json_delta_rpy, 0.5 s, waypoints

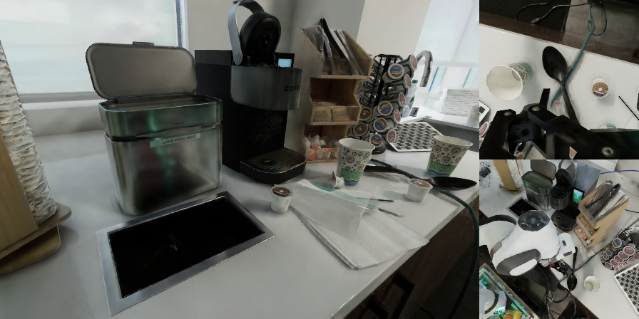R 340 -232 294, 2 -15 -99, -19 97 -15, 87. Camera 275 482 315, 74 -54 -41, -57 -82 4

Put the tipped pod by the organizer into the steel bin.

{"arm": {"position": {"x": 130.8, "y": -25.5, "z": -17.2}, "rotation": {"roll": 11.2, "pitch": -13.0, "yaw": -11.9}}}
